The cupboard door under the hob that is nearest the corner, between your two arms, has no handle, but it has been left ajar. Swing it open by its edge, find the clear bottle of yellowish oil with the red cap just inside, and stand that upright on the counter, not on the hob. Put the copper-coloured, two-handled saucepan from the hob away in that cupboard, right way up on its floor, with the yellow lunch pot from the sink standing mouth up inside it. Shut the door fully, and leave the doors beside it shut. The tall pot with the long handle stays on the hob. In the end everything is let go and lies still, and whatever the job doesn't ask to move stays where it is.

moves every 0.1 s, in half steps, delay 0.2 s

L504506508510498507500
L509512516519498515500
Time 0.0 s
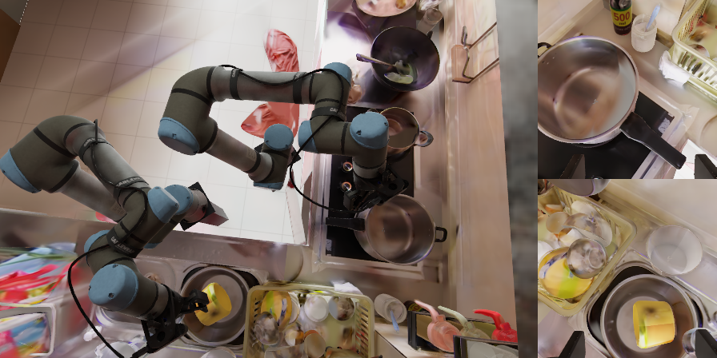C577 R449702198526586457414500449088 L575702277527587459416501446087

L525528539537494528492
L535540558547490534492
L554560583547484534485
L566570598537482530492
L574578608525480520485
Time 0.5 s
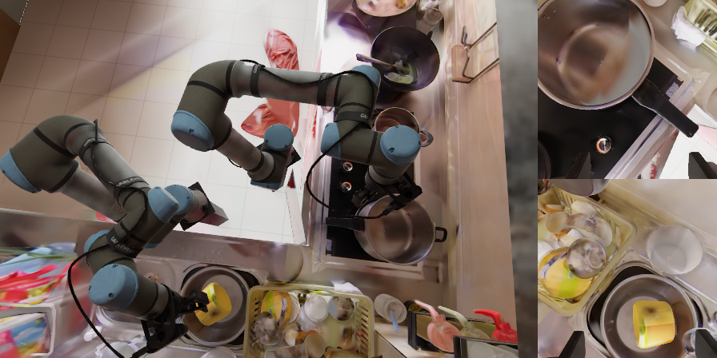C577 R449702198526586457414500449088 L579708285512598483418500442080

L574576608517480514491
L574578608508480506486
L575578607505480503493
L575580607502480501490
L575580607500480500500
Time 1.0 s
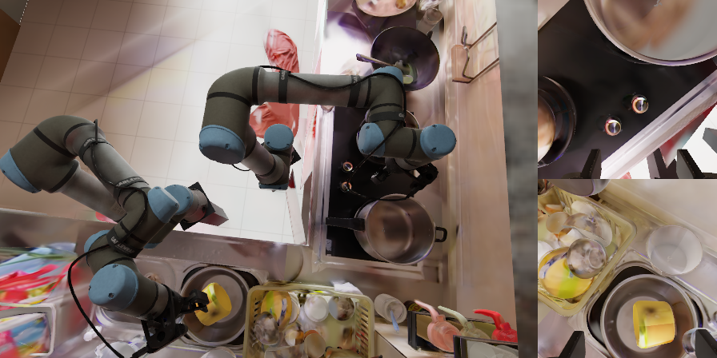C577 R449702198526586457414500449088 L596726309500600500429500430061

L575580607500480500493
L573580606500480500500
L565572596500482500495
L559564587500484500500
L543546561500488500500
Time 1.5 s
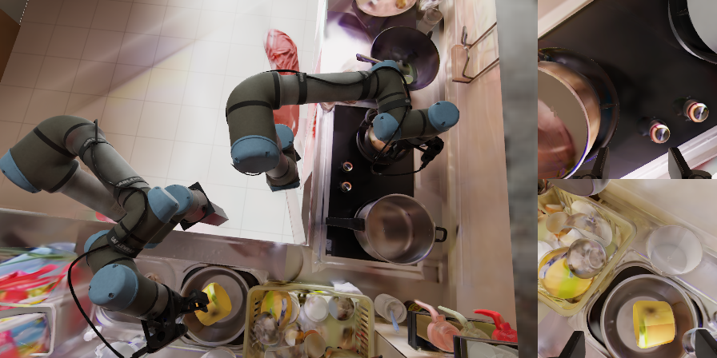C577 R449702198526586457414500449088 L613744334500600500441500419051

L532534546499492502500
L513516521
L506508509
hold
hold
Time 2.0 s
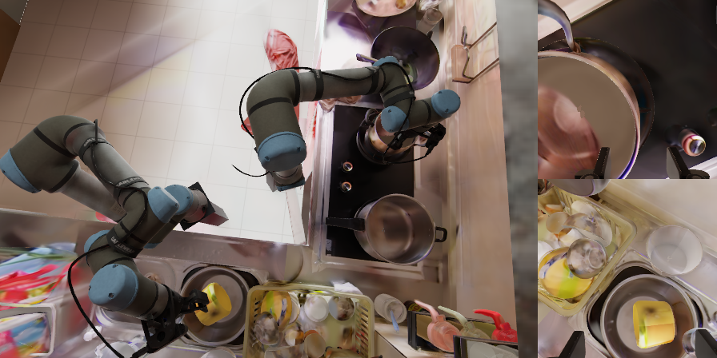C577 R449702198526586457414500449088 L621753345499600500447499415049

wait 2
L504518498501496498500
L507538497501492498500
L506562495500488500500
L506570495499488502500
L503566495499492502500
L501554498
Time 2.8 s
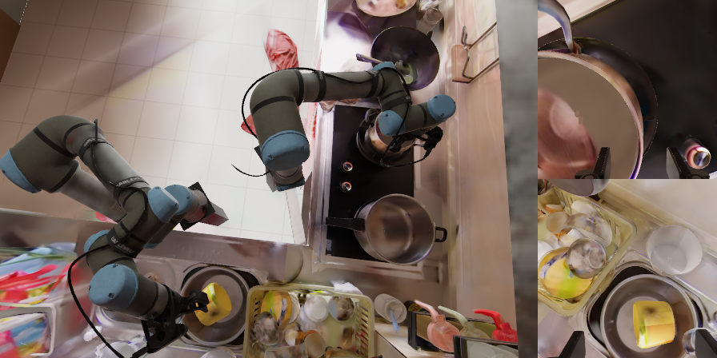C577 R449702198526586457414500449088 L622760345500600500452500412049

L500544500
L500542500
L498526499500500500460
L498510499500500500460
L498500499500500500460
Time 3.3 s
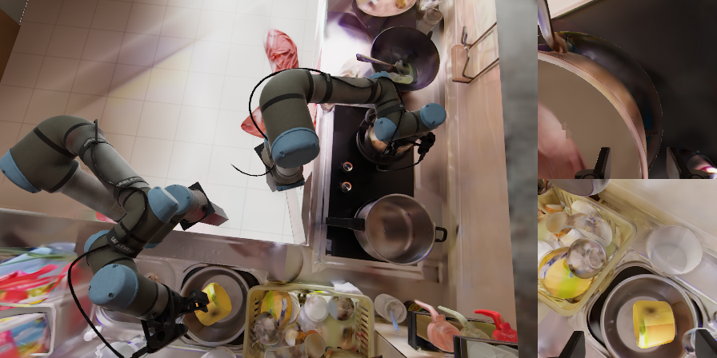C577 R449702198526586457414500449088 L623771344500600500454500411049

L500498500500500500466
L500498500500500500480
L500498500500500500492
L500498500500500500492
L500498500500500500492
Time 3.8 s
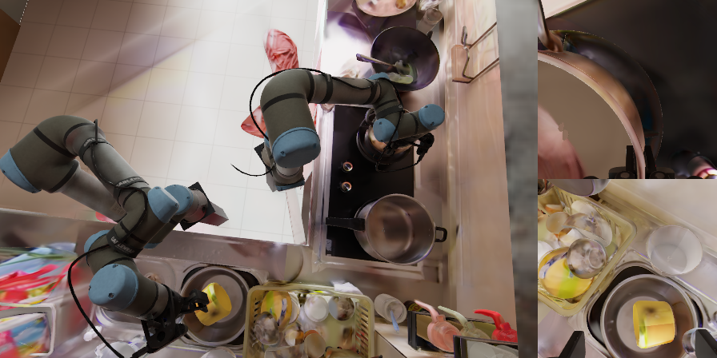C577 R449702198526586457414500449088 L623772344500600500454500411008

L500488500
L502480501
L502476501
L502476501
L502484501
L502492501
hold
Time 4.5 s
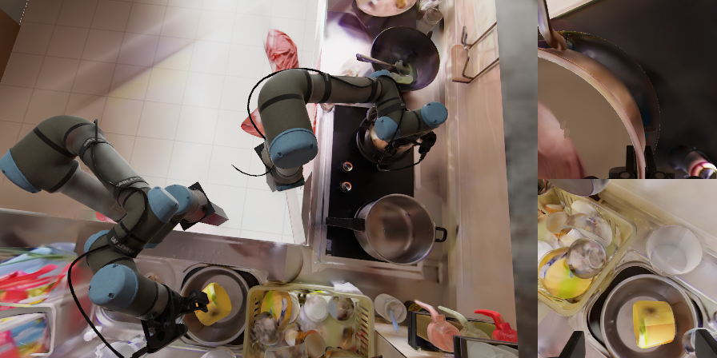C577 R449702198526586457414500449088 L622768344499600500454499411008

hold
L483490496501510498492
L468480490501520498492
L433462481500538500492
L413450475500548500492
L388434469500564500492
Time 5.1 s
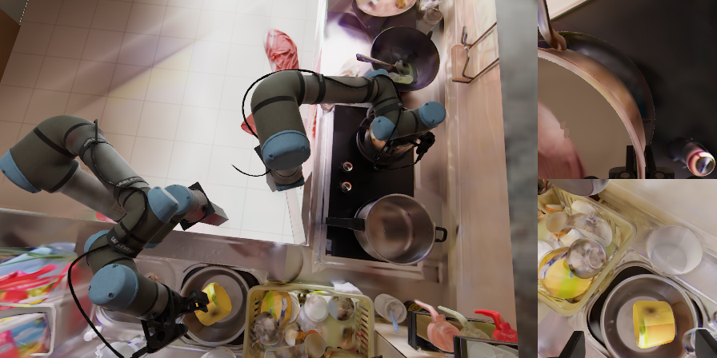C577 R449702198526586457414500449088 L619765343500600500446500416008

L379428468500572500492
L373424466500578500492
L374424465500578500492
L376426459500580500492
L376428454500582500492
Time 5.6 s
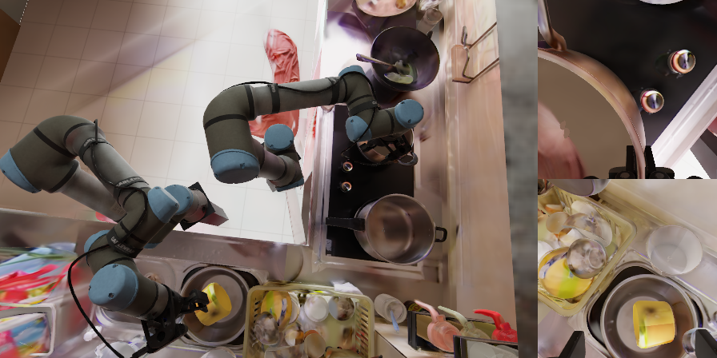C577 R449702198526586457414500449088 L592750336500600500411500455008

L381432440498580499492
L383436430498578499492
R503520502506510499500 L390446413500572500492
R508538503511520498500 L396452404501570498492
R515572506518538495489 L402460392501564498492
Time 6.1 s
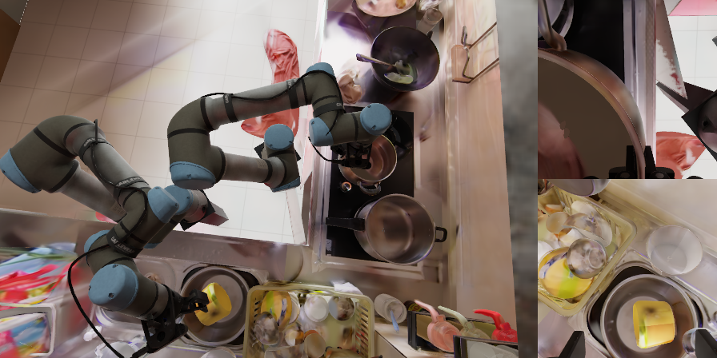C577 R449702198526587457414501449088 L564734323499600499401499517008

R520592506523548494489 L405464387498560499492
R522608507522556493482 L412472381500554500492
R522610507521558495491 L415478379500552500492
R523610509515560493485 L420488373500550500493
R523610509513562492491 L422496369500548500493
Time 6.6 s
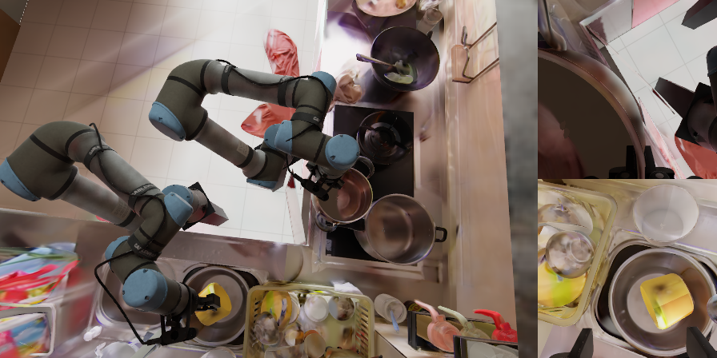C577 R453720199516592463402510481074 L542726298500600500422500562008

R523610509506562492485 L431524370500548500493
R523612509505562493492 L440546374500548500493
R522610510498560492489 L463586397500544500493
R522610510494560491495 L482612417500540500493
R520610514483560489493 L505638450500532500493
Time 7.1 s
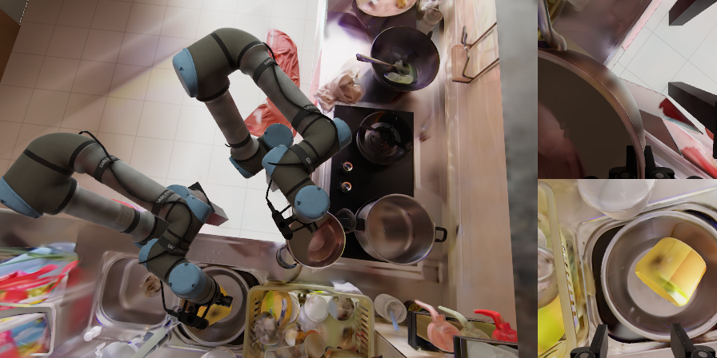C577 R459746202504593465406516531054 L526730268500600500451500587008

R519610515479562488500 L515644464500528500493
R516608518469560486494 L521650483502520501493
R516606518462560484500 L522650489500516500492
R514606512451554483494 L520640492500510500492
R511604502442552485500 L515630489500508500493
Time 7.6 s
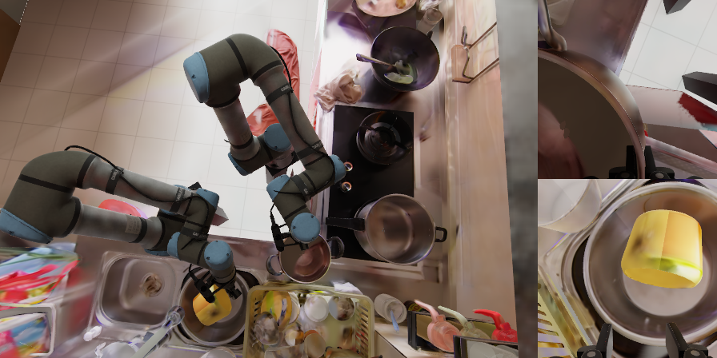C577 R463771205493587451434533567046 L527761258500600500473500596008

R504586476444538493494 L507598486
R499568458451528498500 L503576485
R485542437467514506500 L500546490
R478528429475508512500 L498538496
R477512438487504513500 L497530501
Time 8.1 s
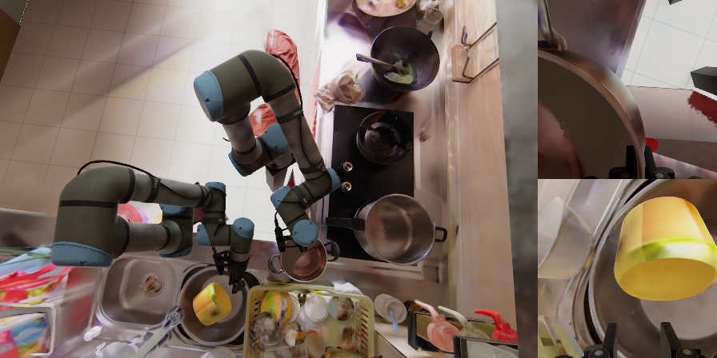C577 R464791201479562424460565564039 L530785255500600500477500597008

R483506457492502509500 L500530500
R494500481 L500518500
R497500491 L500508500
hold
hold
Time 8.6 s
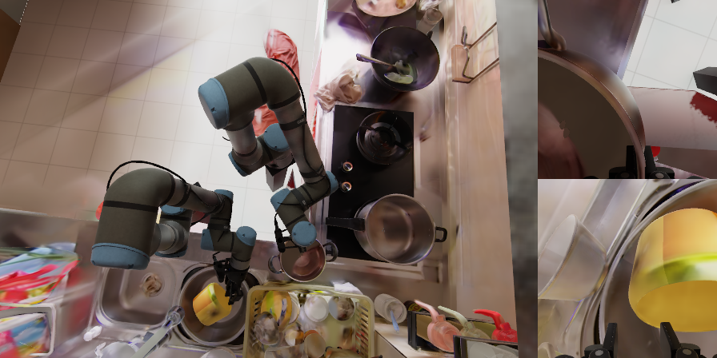C577 R461794191473553419457568559038 L530791255500600500477500597008

hold
hold
hold
R496508488 L499502502500500500527
R492516473 L499500502500500500527
R487522462 L499500502500500500528
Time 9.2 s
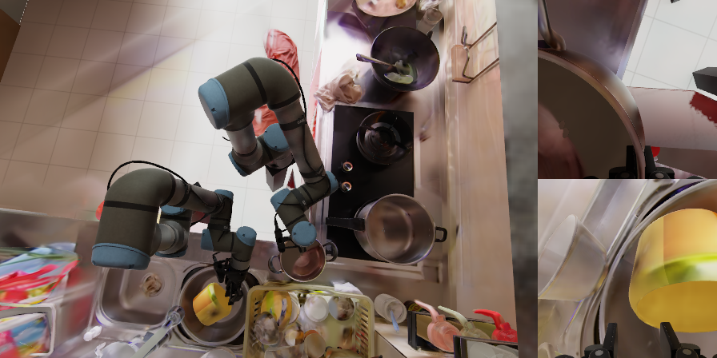C577 R461794190473553419457568559038 L530791255500600500477500597008

R485522461 L500498500500500500518
R487522467 L500478500500500500506
R489520470 L500458500
R491518474 L504422505500498500500
R489518473 L504404512500496500500
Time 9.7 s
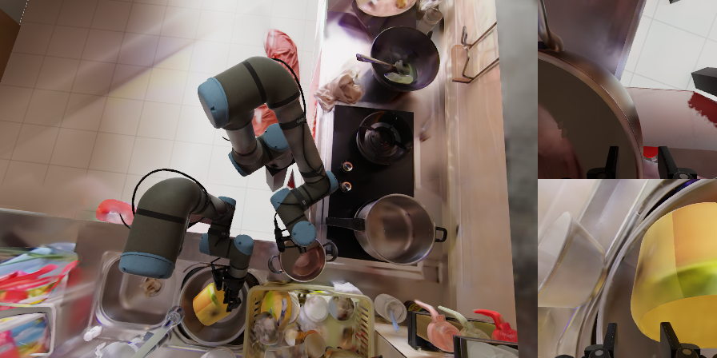C577 R458799182473553419457568559038 L530790255500600500477500597035

R491516474 L514384546498484499500
R491516474 L521382575498476499500
R495508487499502502462 L536392607498464499500
R496504495499502502462 L545406618498462499500
R502498501500500500462 L567426626498454499500
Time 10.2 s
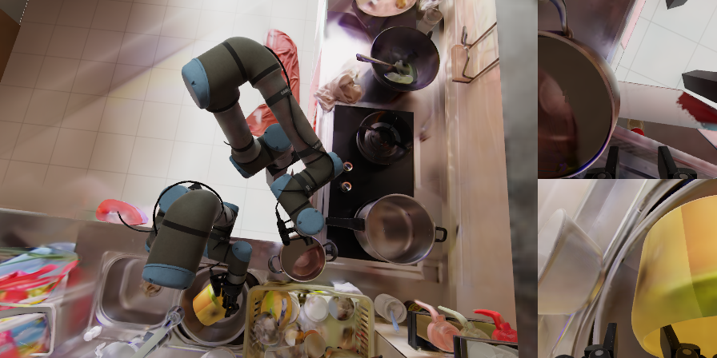C577 R456802177473553419457568559038 L532767265500600500467500594035

R503498499500500500477 L581440623500452500500
R500500500500500500492 L602454616502448501500
R500498500500500500494 L610462612502450504500
R500484500500498500494 L617470609504448505500
R500472500500500500494 L617472609504448505500
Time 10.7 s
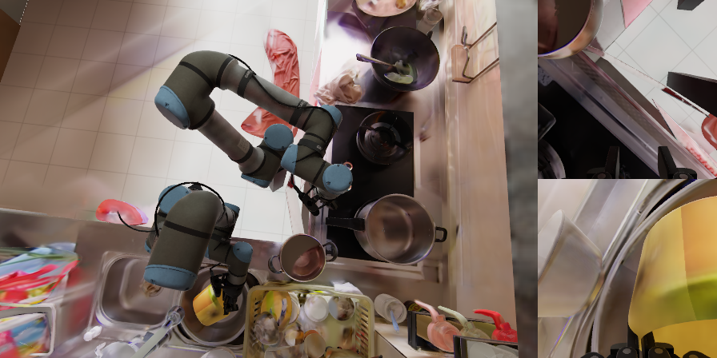C577 R456802176472552419457568559006 L550752293500600500434500575035

R499458502501500498494 L610476616505446506500
R502454504 L602476623504446508500
R506446509509498497494 L575476638504446505500
R509442516515498496494 L557476648502446501500
R517430528527496489494 L521478657501448496500
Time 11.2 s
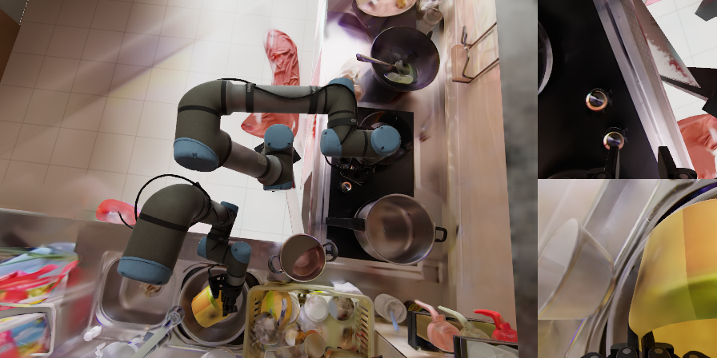C577 R456795177473553420457568560006 L575746320494600502409494541035

R522428542535494488494 L503478659500448493500
R534422567553486483494 L477480658498450492500
R543422585567478480494 L469482656499452494500
R551426605575468479494 L455484654499454494500
R553432611574462480494 L451484653501454496500
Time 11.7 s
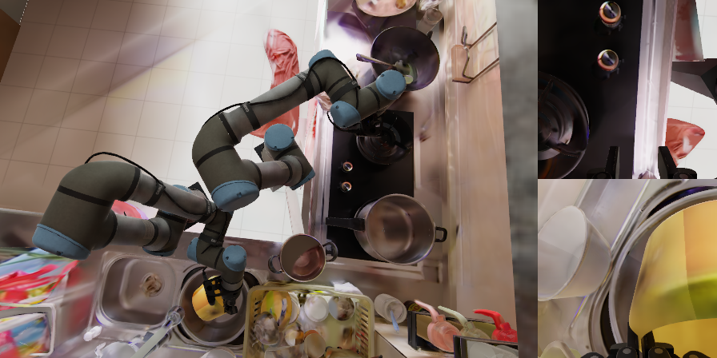C577 R461779187483576438458551575006 L578741356497600500400497500035

R559440620572452484494 L445482651501454496500
R563442623568448486494 L443482650501454498500
R577450621563442490494 L442484652500456500500
R587454618559440495494 L442484652500456500500
R601458608554434498494 L441484651500456500500
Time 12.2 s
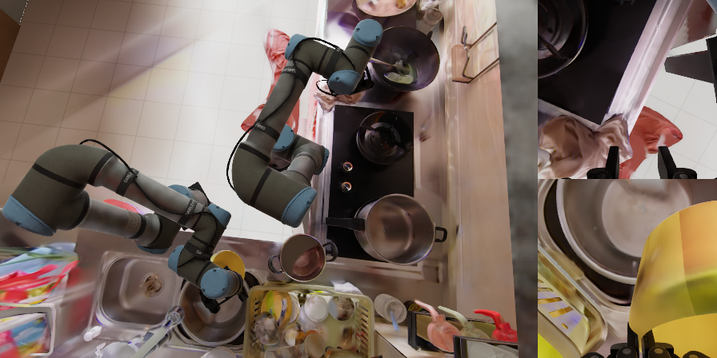C577 R475765214508599490435513575006 L566737391500600500407500464035

R607460602552432499494 L439484650500454500500
R617462587546430500494 L438484651500454500500
R622464581545428502494 L438484651500456500500
R627466565542424502494 L439484650502456501500
R627470555542422502494 L437486648502456501500
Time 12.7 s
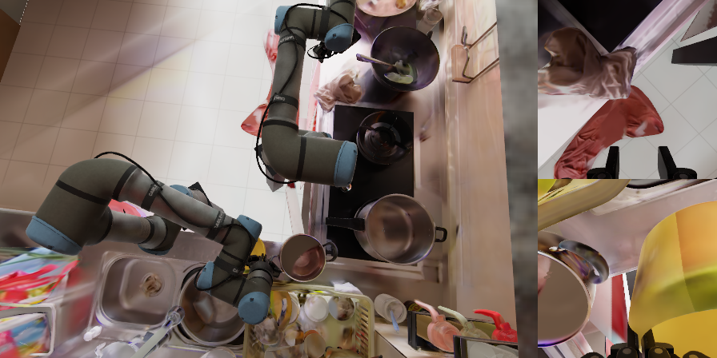C577 R499755237501594535405490530006 L552734426500600499426500433035

R624476541539420500494 L444488631500460500500
R622482535536418498494 L451490617500466500500
R610492524532418495494 L468492582500476500500
R601500518529418493494 L477494559500482500500
R575514508526426491494 L487496525500492500500
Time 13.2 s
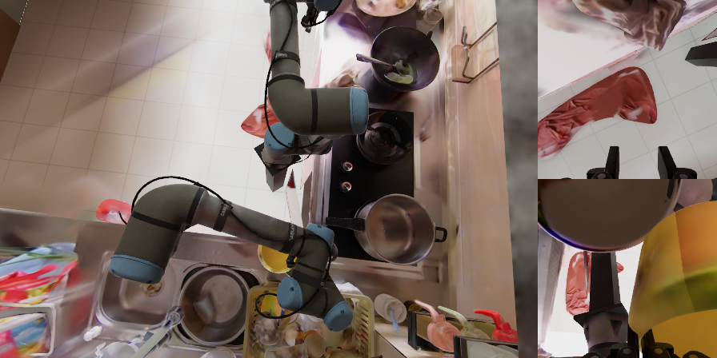C577 R527749248471579554407490464006 L540731456500600500450500413035

R558524501521434487494 L495498511
R528528495514452490494
R517526497508466491494
R504514498505484496494
R503506499501494498494
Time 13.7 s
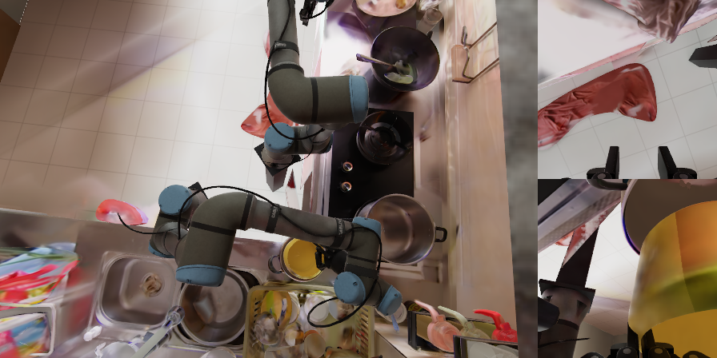C577 R542753249450574546438506422006 L537730461500600500455500411035

hold
hold
hold
hold
R498514496499500494494
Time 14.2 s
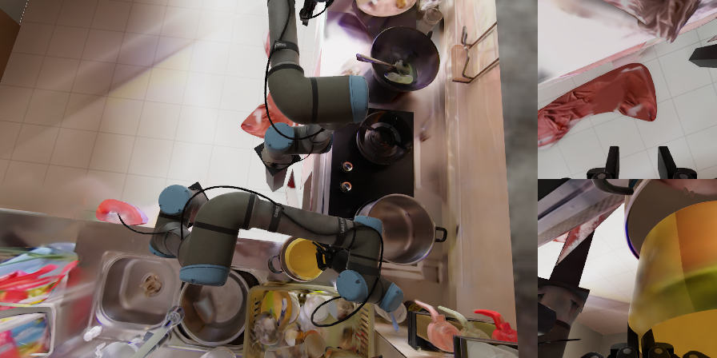C577 R542754249449574544442508419006 L537730461500600500455500411035

R497528491496500488494
R497550491498500489494
R499562494
R500576500
R500580500
R500568500
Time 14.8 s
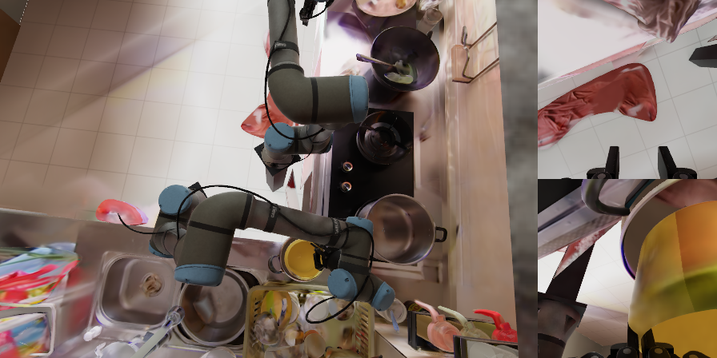C577 R542764248453577543442510419006 L537730461500600500455500411035

R500554500
R500538500
R500532500
R500528500
R500528500
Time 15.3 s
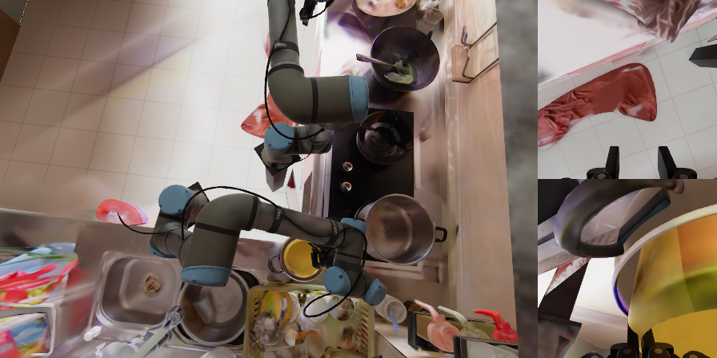C577 R542777248453577543442510419006 L537730461500600500455500411035

R500518500500500500520
R500508500500500500520
R500500500500500500520
R500500500500500500511
hold
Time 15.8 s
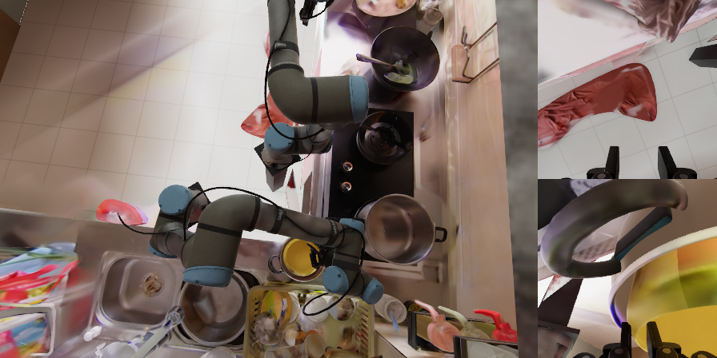C577 R542781248453577543442510419021 L537730461500600500455500411035

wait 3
R500480500
R500462500
R497438501494500491500
R493430500488498482500
R480438508473492462492
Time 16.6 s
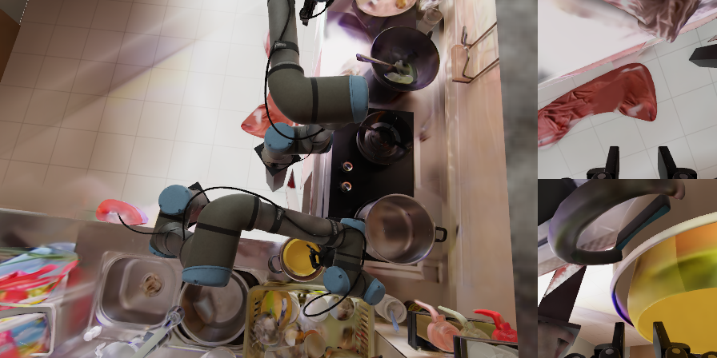C577 R542777248453577543442510419027 L537730461500600500455500411035

R471456514463486448492
R459484549458474437485
R454504578459466440492
R459528613467458453486
R467536626473456465493
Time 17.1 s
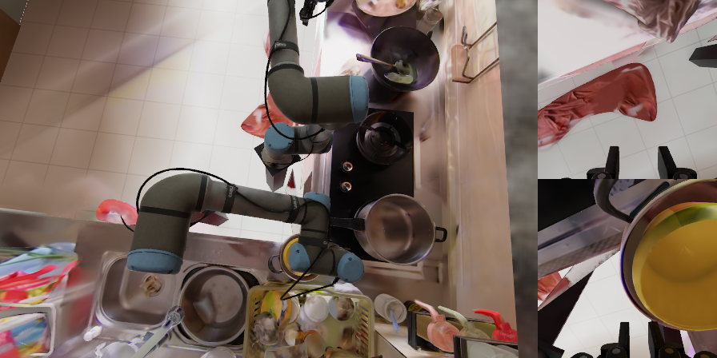C577 R536767253481597518456508411016 L537730461500600500455500411035

R481550635484456477489
R489554633489458480495
R507572624499462484495
R520584616503464485500
R535604597510468482500
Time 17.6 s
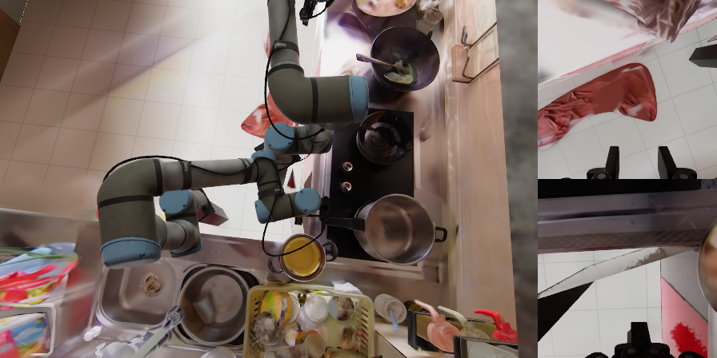C577 R530778283504600499489500401000 L537730461500600500455500411035

R541612589512472479500
R541616564514478476500
R537614552514482476500
R527596528510490482500
R518580517507496490500
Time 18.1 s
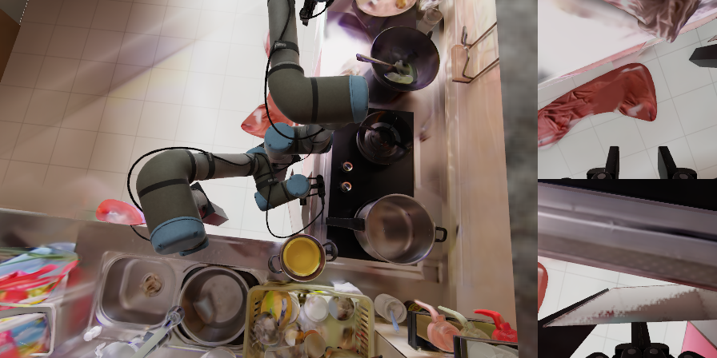C577 R539802303520598510513507401000 L537730461500600500455500411035

R511564505
R511564502
R506552499
R503542499
R494528498
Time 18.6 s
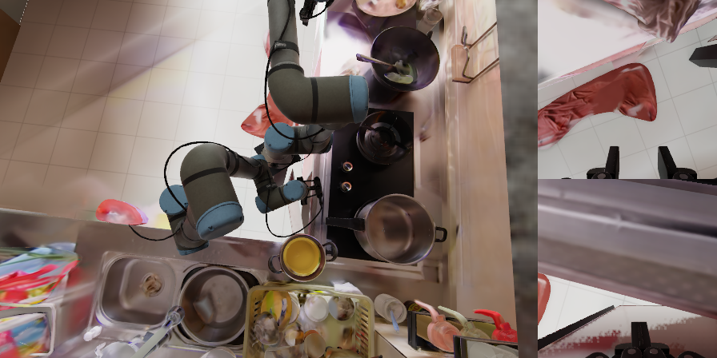C577 R542819306526596514516510402000 L537730461500600500455500411035

R487524498
R472512495497492501500
R461506493496484499500
R436502480489472498500
R420500472487466498500
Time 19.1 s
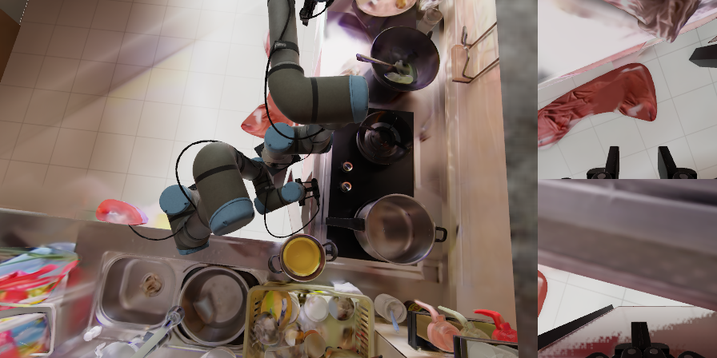C577 R540825306526596514519510402000 L537730461500600500455500411035

R406500460483460500500
R408498454482458502500
R409500445479456505500
R412500440478456507500
R419500430477456509500
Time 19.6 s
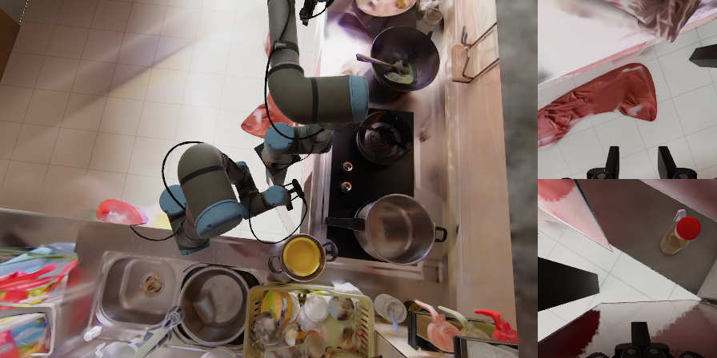C577 R521825298522597510546499411000 L537730461500600500455500411035

R424500424477456509500
R431500417474456514500
R435500414470456519500
R448498413470458523500
R454498415470462523500
